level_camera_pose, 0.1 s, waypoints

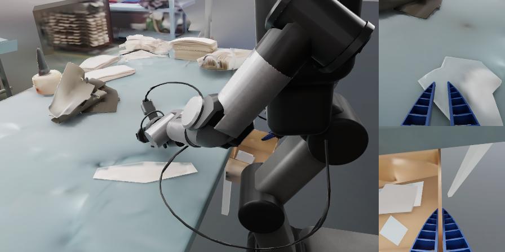R 338 690 1115, -54 76 36, 51 -5 86, 5. L -159 579 980, -33 52 79, 88 -12 45, 22. Camera 603, 0 49 87, 100 0 0
R584672529446576536551495586005 L460645495467552579588488545022

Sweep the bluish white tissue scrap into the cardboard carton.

R584672529446576536551495586000 L460648495467553578589489545021
